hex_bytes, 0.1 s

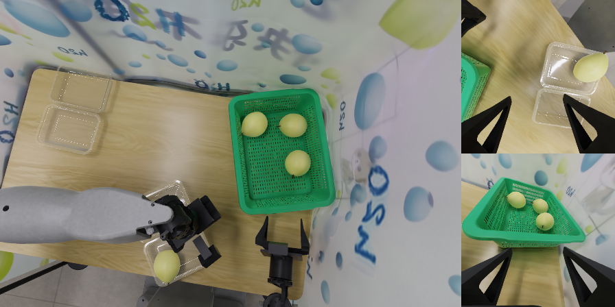R 149 735 -89, 16 36 92, 95 -29 -5, 89. L -84 701 -92, 13 97 -19, -80 -1 -60, 90. Camera 842, 0 99 14, 100 0 0

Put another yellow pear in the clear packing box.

80080080080080080001E7D77347E882580B7C800B
